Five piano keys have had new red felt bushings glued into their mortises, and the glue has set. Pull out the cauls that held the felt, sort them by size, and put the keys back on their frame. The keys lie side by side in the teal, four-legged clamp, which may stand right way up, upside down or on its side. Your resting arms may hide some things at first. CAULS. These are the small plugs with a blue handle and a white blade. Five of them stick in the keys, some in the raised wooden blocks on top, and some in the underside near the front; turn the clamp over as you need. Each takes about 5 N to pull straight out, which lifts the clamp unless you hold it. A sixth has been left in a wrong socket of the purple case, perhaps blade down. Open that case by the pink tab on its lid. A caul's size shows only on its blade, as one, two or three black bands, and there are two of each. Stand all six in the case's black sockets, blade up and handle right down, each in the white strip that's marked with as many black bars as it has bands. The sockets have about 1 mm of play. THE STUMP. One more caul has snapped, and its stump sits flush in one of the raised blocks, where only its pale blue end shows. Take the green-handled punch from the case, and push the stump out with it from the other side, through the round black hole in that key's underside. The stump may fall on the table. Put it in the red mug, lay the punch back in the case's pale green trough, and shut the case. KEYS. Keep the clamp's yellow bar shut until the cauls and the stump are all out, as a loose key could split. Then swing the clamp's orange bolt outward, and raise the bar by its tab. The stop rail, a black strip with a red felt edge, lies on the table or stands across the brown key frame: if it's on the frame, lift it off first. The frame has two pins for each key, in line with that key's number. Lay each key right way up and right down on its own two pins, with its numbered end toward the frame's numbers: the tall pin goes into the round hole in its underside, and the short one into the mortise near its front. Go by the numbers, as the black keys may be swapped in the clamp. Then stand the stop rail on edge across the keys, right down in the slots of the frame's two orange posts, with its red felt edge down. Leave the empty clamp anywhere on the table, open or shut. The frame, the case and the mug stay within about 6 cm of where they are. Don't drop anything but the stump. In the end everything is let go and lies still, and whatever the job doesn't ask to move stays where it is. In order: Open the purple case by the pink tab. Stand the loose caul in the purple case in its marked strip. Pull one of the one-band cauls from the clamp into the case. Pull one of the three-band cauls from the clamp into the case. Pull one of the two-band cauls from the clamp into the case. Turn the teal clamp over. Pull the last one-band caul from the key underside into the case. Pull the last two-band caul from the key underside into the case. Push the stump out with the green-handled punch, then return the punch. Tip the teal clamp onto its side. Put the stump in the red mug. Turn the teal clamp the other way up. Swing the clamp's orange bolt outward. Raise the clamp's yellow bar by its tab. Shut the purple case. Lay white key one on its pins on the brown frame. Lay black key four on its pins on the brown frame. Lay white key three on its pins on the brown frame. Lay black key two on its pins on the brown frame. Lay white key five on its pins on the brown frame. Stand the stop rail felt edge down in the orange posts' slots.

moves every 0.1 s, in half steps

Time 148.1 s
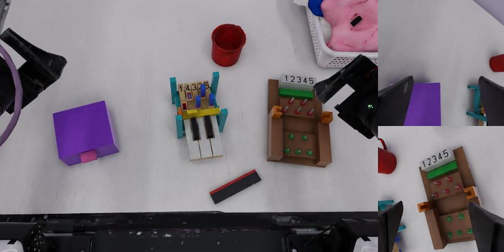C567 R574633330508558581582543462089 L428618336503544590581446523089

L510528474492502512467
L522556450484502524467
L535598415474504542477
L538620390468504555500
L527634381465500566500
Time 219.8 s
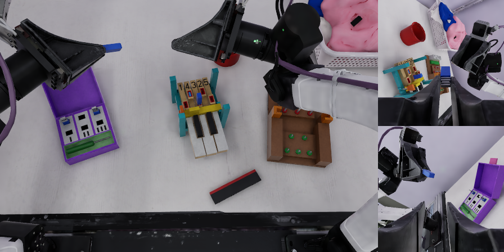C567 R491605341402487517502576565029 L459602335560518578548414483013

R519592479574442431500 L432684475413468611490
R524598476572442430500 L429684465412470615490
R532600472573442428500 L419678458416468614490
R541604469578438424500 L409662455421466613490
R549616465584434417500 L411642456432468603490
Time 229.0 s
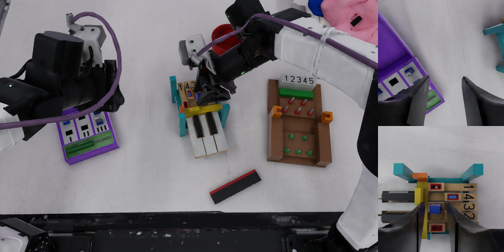C567 R501647336423561482478501598029 L456643335524575562597483483044

L612480556565618468500
L618478558569620467500
L618488552570622465500
L618494543572624464500
L605496533568612465500
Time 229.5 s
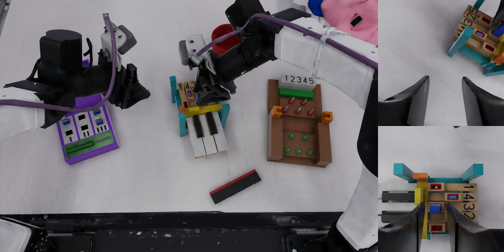C567 R501647336423561482478501598029 L474648343576548545558481421044

L594486527565602466500
L568462525557572472500
L544450520544548478500
L541468509530528484500
L550490507520518489500
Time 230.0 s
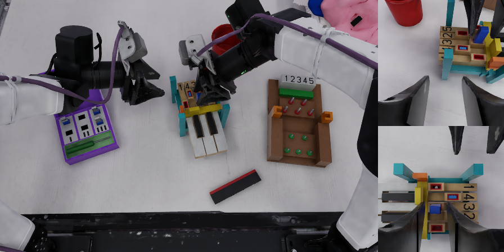C567 R501647336423561482478501598029 L483647346591531526529495404044

L558506508513514492500
L565520506508512494500
L551512505506508494500
L534500513506504494500
L518490516506504494500
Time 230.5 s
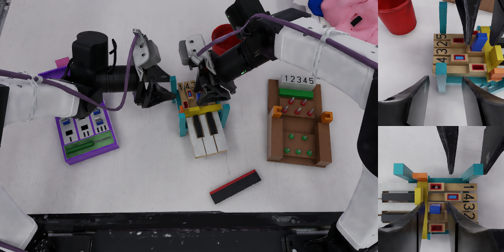C567 R501647336423561482478501598029 L490651345593529523525498403044

L515490513506504495500
L513494510503504497500
L513494510503504497500
L512496508503504497500
L510498501
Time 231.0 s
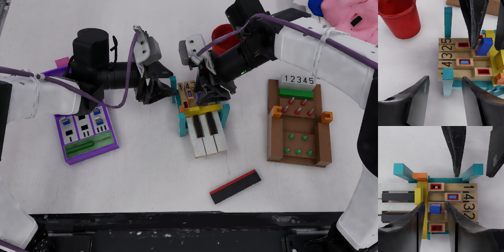C567 R501647336423561482478501598029 L491650348593527524525500403044

L508500496
L506498494
L504498495
L503498497
hold
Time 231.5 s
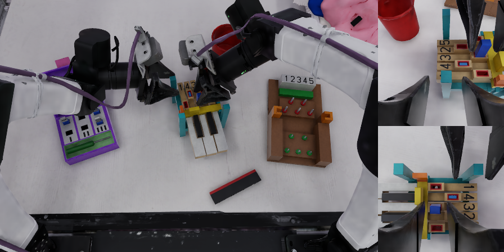C567 R501647336423561482478501598029 L492650347594527523524500403044

hold
hold
hold
hold
R500500500500500500471 L498502499500500500460
R500500500500500500471 L498502499500500500460
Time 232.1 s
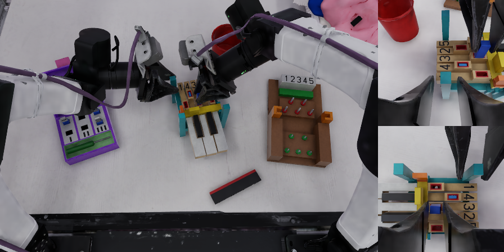C567 R501647336423561482478501598015 L492649347594526522523500403021

R500500500500500500482 L498502499500500500469
R500500500500500500488 L498502499500500500489
R500500500500500500488 L498502499500500500489
R500500500500500500488 L498502499500500500489
R500488500
R500478500
R499476502
R499468502
R499460504
R497458503
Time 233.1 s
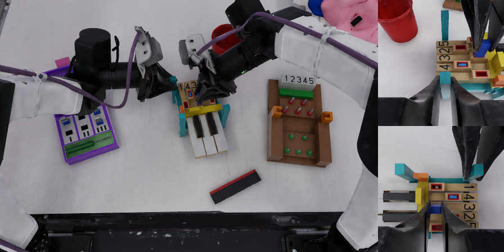C567 R501647336423561482478502598013 L492649347594526521522500403012

R496458505
R496452507 L497502503
R495448509506500502490 L496502505
R495444511507500504490 L496504505
R493444508507500504490 L494506505497496503490
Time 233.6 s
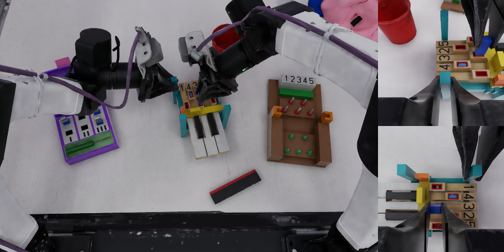C567 R502645335424562481478504598013 L492649346594525521521500402012

R494452506505500504490 L497504503
R494460505505500504490
R494460506507500504490
R494464506507500504490
R494464506507500504490
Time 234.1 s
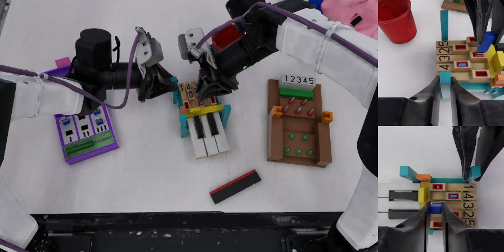C567 R502643335424562481478504598013 L492649347594526521522500402012

R494466506507500504490
R494470506507500504490
R495478503505500504490
R497484501
R498492499
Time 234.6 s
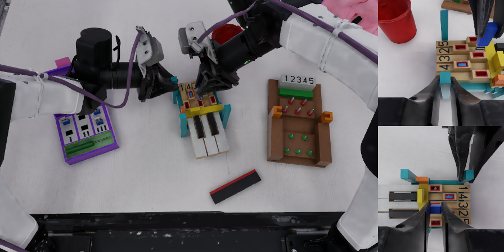C567 R502639336423562482479501598013 L493649347594526521522499402012

hold
hold
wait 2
L499502497500498500533
L499500497500498500533
L499500497500500500529
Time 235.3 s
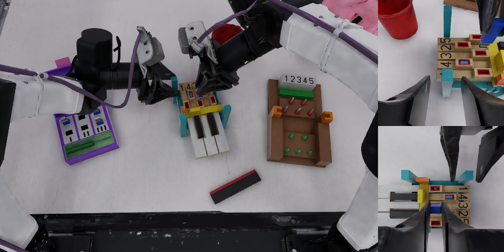C567 R501639336423561482479501598013 L492651347593528523524498403042

L503494497
L503490497506504495500
L503490497506504495500
L503490497506504495500
R499478502 L472470495504504495500
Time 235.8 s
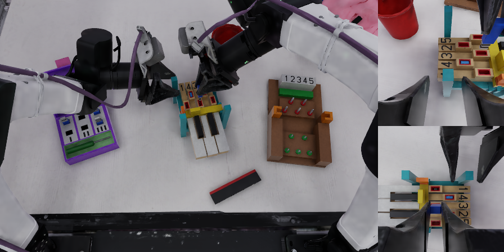C567 R501639336423561482478501598013 L492650347593528523524499403043

R499454502 L441452494501504496500
R510426501499502502490 L416430495503502484500
R522412496495502503490 L408414492507502471500
R514414490471516518490 L424402474488496452494
R499418489449528534490 L440392463465488437494
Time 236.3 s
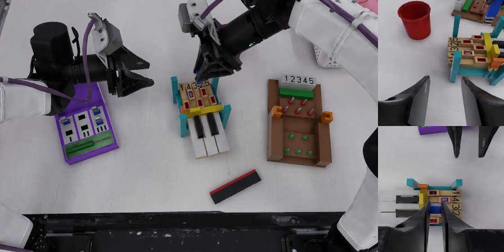C567 R500625337419556483480502598013 L476639347595514528529492405040

R483432493431542548490 L461372458445480428500
R468440501423548558490 L473352460436472423500
R457446503420550563490 L478342462428468421500
R449436516423550566490 L476344463421462419500
R447420529425554571490 L471352472414458419500
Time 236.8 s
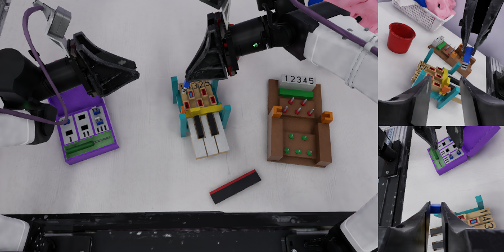C567 R495619334404526489501541591013 L472617338590490542530444422038

R444412533422558576490 L466364481408454419500
R441406528415564584490 L468390490414458427500
R438396525406572592490 L471422499416462434500
R433386521400578599490 L481472515432472456500
R430380522395584608490 L488512526448482473500
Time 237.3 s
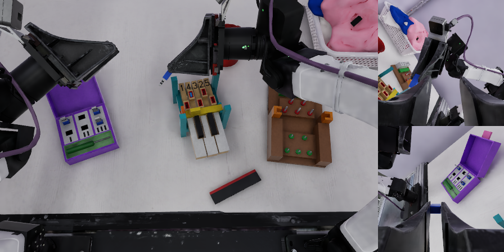C567 R487614336400504508508570571013 L467594332575478563514413453038

R444380526400584605490 L492532531462486486500
R462386534410580600490 L496532526475490492500
R492406546438562579490 L498524520482492497500
R519432558467548553490 L499522516488494498500
R534462559485538533490 L500518513490494499500
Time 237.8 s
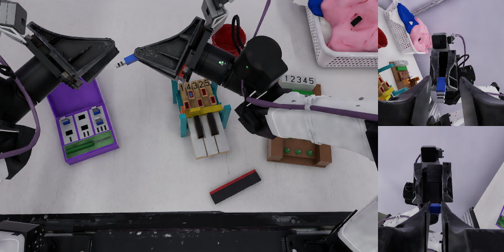C567 R476600334411477539491593535013 L466597334571483568512407464038

R529486547492528518490 L500512508
R524498537496524511490 L501504503
R521506534498520508490
R518510529498518506490
R513510525499514502490
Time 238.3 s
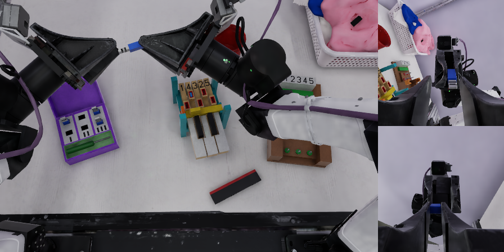C567 R478597337415472545487593534013 L466598335569484570512406467038

R509512519498510499490
R503510509
R501506503
R498506499
R497504497
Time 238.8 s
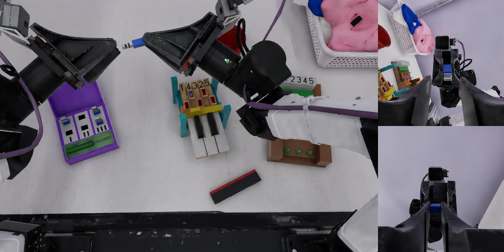C567 R480599340418472550488594533013 L466598335569484570512406467038

R497502497
R497502497
hold
hold
hold
hold
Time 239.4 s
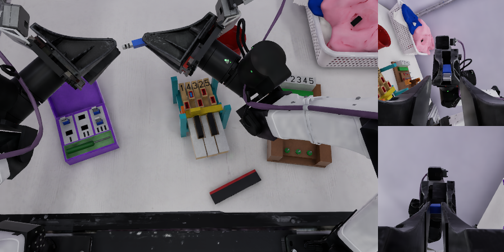C567 R480599340418472550489593534013 L466598335569484570512406467038

L510500495
L519502491503502499500
L518502491
L508500496
L497498503
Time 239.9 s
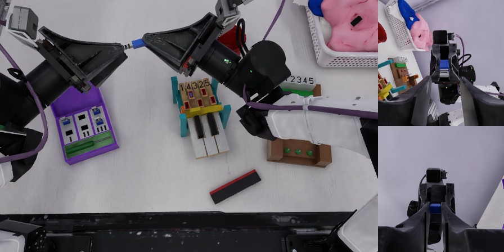C567 R480599340418473550489594533013 L469599334572484568511406467038

L494498505
L495498503
L505498506
L510500507
L516500509
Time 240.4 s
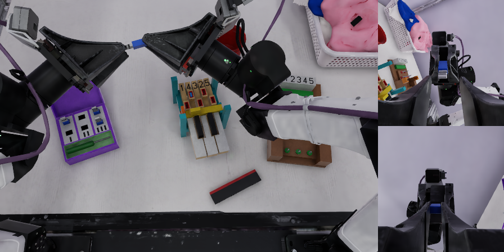C567 R480599340418473550490594533013 L470598334571483568511407466038

L512500510
L512500514
L512498514
L517496514
L510492514
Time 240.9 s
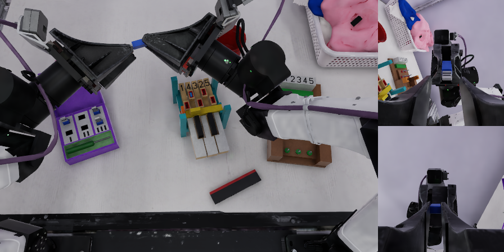C567 R480599340418473550490594533013 L473600334571485569511406467038

L507486513
L500484513
L501484511
L501484511
L501484509
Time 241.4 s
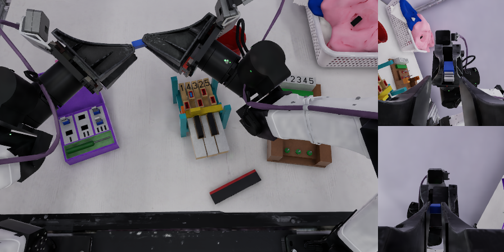C567 R480599340418473550490594533013 L473601335571485569512406468038

L501482509
L502482507
L501486504
L500496500
L500500500
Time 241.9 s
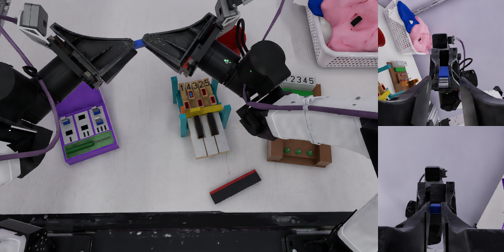C567 R480599340418473550490594533013 L473598336570483569511407466038

hold
L501502498499500502462
L500502500499500502462
L500502500499500502476
L501500498500500500488
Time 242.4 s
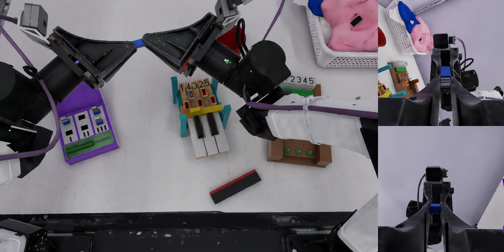C567 R480599340418473550489594533013 L473599336570484569512407466013

L501500498500500500488
L501500498500500500488
R500500500500500500527
R499500502500500500527
R499500502500500500525
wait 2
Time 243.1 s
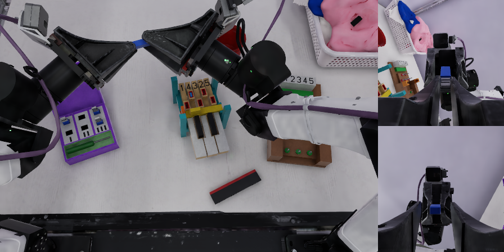C567 R480599340418473550489594533039 L473599336570484569512407466013

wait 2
R515500505 L483500495
R529500509 L468500490
R541500515 L445500481
R552498516 L428508475
R558514497521492492500 L429546478476498522490
R562530477541484481500 L440580483459494544490
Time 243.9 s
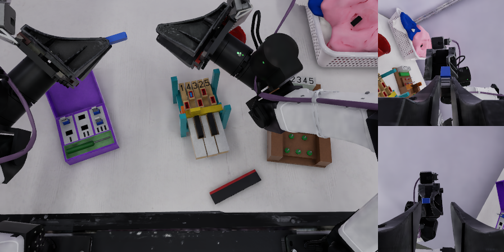C567 R487600344417473549491593536039 L462595334567484572517408464013

R574550458566476468500 L445610489443488568490
R577564449584470459500 L439624495434484584490
R577578442595466452500 L429644499427480594490
R574590437598464449500 L416670495416474602490
R573600435598464447500 L405680489414470607490
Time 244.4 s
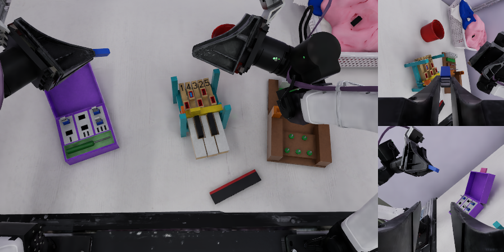C567 R502608339406476523502565576039 L452606336553533578560420493013

R575604435596464446500 L402680480414468609490
R578604438596464446500 L403672470416470608490
R580598439596464448500 L399654468422470608490
R568592444578468457500 L400636473434472599490
R555602450561472467500 L403624476443474587490
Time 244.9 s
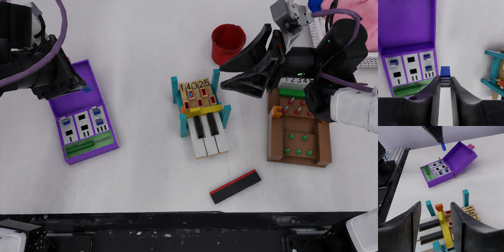C567 R514620333400498500500516599039 L440633335507582556592473529013

R542614461539478475500 L423610478461480563490
R534618465524484482500 L442598484474484542490
R529596461514486488500 L464586489486490525490
R521572460504488493500 L476592488491494514490
R513546466497492497500 L485576489491496508490
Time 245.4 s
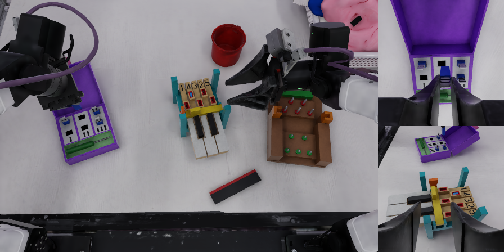C567 R518632332400508495495499600039 L432646334485588546593496537013

R506526473491494501500 L490552493494498505490
R507516479491496503500 L493530496497498503490
R506514481489496503500 L492526493494496505490
R504514480489496503500 L492528487492496504490
R504512480489496503500 L490530484491496503490
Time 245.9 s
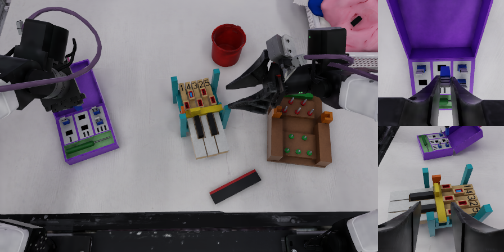C567 R518634330401509494493499600039 L432649335484587547593497537013

R502510486489498503500 L492528485491498503490
R502510488491498501500 L493520487493498502490
R500508492494498500500 L495510494
R501504496
hold
